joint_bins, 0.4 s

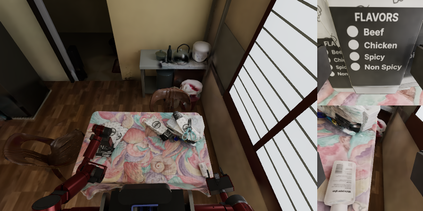R joints 52 -92 79 117 -50 -15 -153, 289 -444 139, 93 -2 -36, 9 -96 28, 78. L joints -132 -100 103 -56 0 100 -8, 524 377 55, -1 2 -100, -16 -99 -2, 73. Camera -53 -28 1258, 64 -3 -76, -2 -100 2

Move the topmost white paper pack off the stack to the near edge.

128 128 128 128 128 128 128 254 130 127 128 126 129 131 127 233
